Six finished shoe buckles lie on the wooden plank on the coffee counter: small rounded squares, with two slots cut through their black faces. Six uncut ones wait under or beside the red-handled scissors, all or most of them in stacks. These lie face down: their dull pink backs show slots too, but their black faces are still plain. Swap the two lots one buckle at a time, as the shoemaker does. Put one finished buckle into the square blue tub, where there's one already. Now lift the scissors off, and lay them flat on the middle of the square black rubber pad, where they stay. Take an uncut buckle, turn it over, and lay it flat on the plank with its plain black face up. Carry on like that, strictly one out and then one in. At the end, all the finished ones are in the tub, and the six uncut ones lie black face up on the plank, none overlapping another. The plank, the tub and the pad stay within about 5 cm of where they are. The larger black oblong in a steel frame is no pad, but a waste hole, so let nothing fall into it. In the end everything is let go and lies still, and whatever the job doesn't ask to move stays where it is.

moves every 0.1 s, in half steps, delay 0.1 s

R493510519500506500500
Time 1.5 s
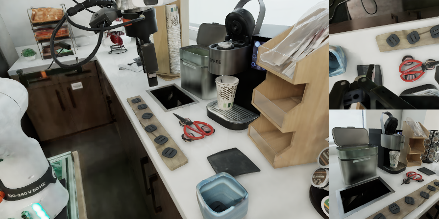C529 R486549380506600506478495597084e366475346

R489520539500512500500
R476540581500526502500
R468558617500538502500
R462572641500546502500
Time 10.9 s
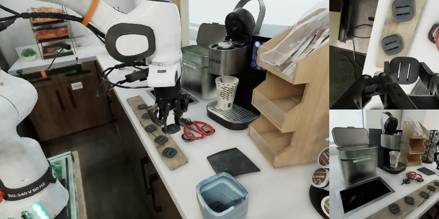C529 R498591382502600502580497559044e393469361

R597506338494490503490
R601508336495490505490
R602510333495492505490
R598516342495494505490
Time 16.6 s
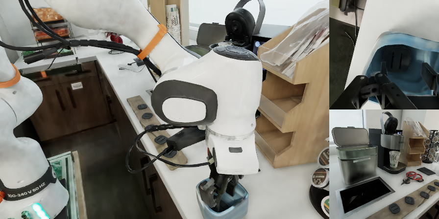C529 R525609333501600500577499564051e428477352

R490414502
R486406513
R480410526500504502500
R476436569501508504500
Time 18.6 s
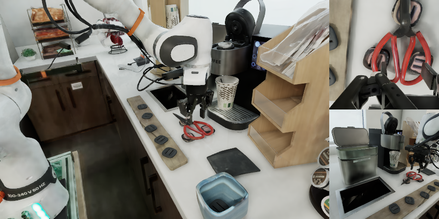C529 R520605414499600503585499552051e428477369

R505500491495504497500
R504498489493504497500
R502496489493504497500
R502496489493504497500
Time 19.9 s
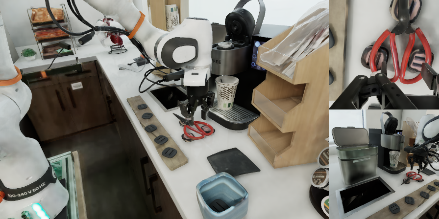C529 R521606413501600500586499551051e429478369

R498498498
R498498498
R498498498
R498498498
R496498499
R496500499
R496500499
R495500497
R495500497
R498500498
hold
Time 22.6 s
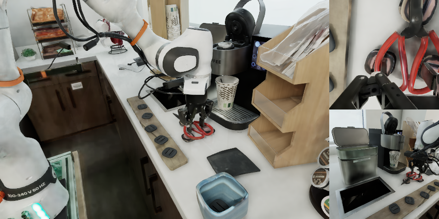C529 R519613412497600499586503551051e433480369

R515512505
R511510504
R509504505
R507500505
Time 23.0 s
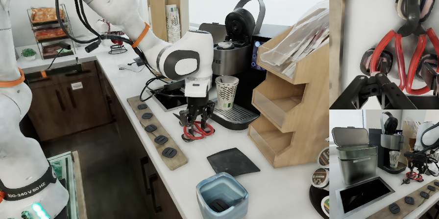C529 R520614412499600500586501551051e434480370

R503498506
R501498504
hold
hold
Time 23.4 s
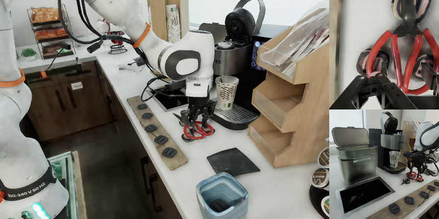C529 R521614413499600500586501551051e434481370

hold
hold
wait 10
R498498498500500500460
R498498500500500500460
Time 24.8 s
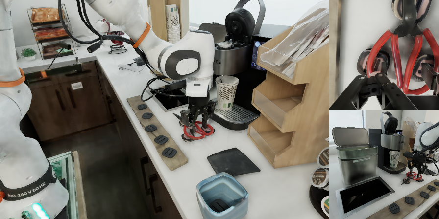C529 R521614413499600500586501551050e434481370

R498498500500500500460
R498498500500500500461
R498498500500500500469
R498498500500500500470
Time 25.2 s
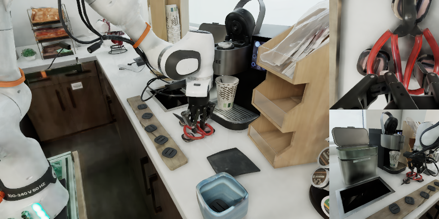C529 R521614413499600500586501551031e434481370

R498498500500500500470
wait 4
R498490500
R498480500
R500460498
R502444500
R516438477
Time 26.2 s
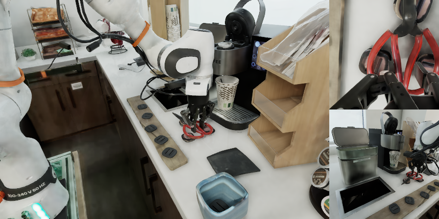C529 R521613412498600499586502551031e433480370

R529442456
R548460418
R563476387
R574490369
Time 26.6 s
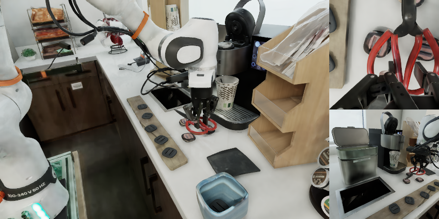C529 R524605405499600498585502552031e430478368

R579496364506500499490
R582500370506500499490
R585504373506500499490
R583514384
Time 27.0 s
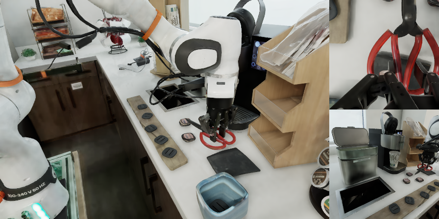C529 R534603382500600498585501552031e432479363

R580522392
R569540419
R557554441
R542562472
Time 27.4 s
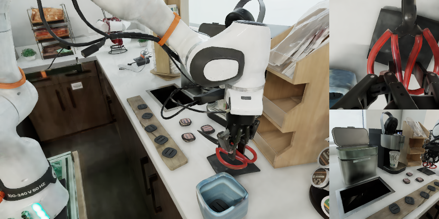C529 R542606365500600498585501552031e438482359

R533564492
R529550503506502497490
R527536505505502495490
R527520503505502495490
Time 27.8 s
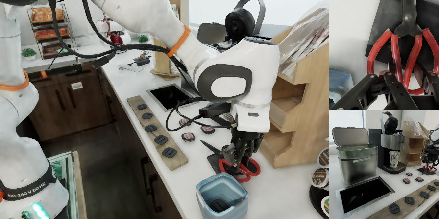C529 R544614362498600498585503552031e444486358

R525510504505502495490
R525506504505502495490
R523504504505502495490
R523506502505502495490
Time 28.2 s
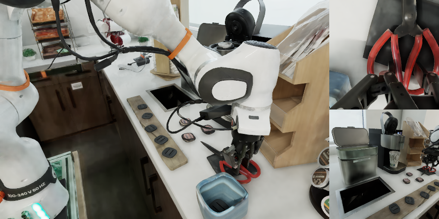C529 R544615362498600498585503552031e445486358

R521506502505502495490
R518506501
R514506500
R508504499
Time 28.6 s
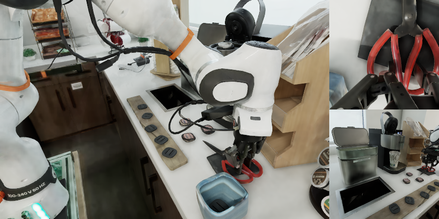C529 R546616363500600500586500552031e445487358

R504502499
hold
hold
hold
R500502500500498500516
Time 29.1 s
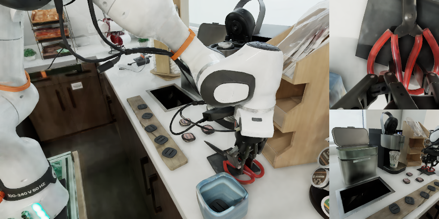C529 R547616363500600501586500551031e446487358

R500502500500498500516
R500502500500500500516
R498502500498500500509
hold
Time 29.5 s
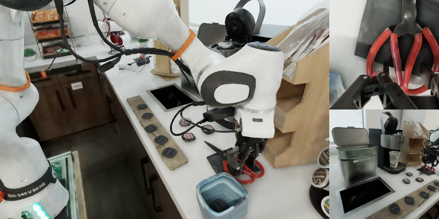C529 R547616363500600501586499552047e446488358

R496498503
hold
hold
hold
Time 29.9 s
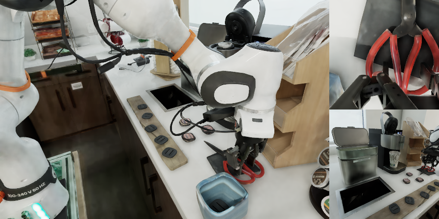C529 R547616363500600501585499552047e446488358

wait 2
R498484498
R498472498
R496446499
R494426499
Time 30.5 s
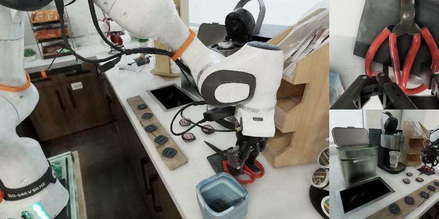C529 R548615363501600500585499552047e445487358

R473424517489504498538
R454432537479508494538
R420456573461514487536
R388476601448518481527
